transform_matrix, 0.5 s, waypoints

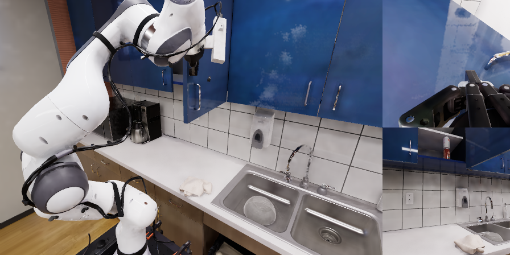R 307 -89 789, 75 42 -51, -44 -27 -86, 0. Camera -327 -530 856, 75 55 -37, 59 -81 0
matrix: 0.495 -0.439 0.750 0.307 -0.869 -0.267 0.416 -0.089 0.018 -0.858 -0.513 0.789; gripper: 0.000

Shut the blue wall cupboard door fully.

matrix: 0.502 -0.430 0.751 0.319 -0.865 -0.252 0.434 -0.094 0.002 -0.867 -0.498 0.785
